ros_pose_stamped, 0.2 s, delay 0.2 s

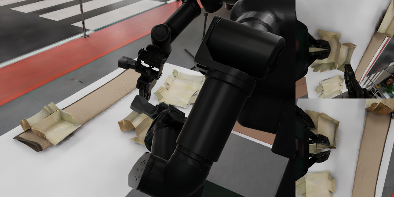R 429 -94 54, 19 -5 -98, 9 -99 7, 22. L 336 0 19, 51 -37 -77, 0 -90 43, 0. Camera -95 757 737, 43 -73 -54, -86 -51 0
right_pose: {position: {x: 0.4292, y: -0.0941, z: 0.0541}, orientation: {x: 0.994, y: 0.048, z: 0.095, w: 0.031}}
right_gripper: {position: 0.0216}
left_pose: {position: {x: 0.3359, y: 0.0002, z: 0.0189}, orientation: {x: 0.940, y: 0.058, z: 0.259, w: 0.214}}
left_gripper: {position: 0.0000}

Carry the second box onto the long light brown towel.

right_pose: {position: {x: 0.4225, y: -0.0924, z: 0.0850}, orientation: {x: 0.993, y: 0.051, z: 0.100, w: 0.026}}
right_gripper: {position: 0.0275}
left_pose: {position: {x: 0.3344, y: 0.0027, z: 0.0152}, orientation: {x: 0.942, y: 0.058, z: 0.256, w: 0.209}}
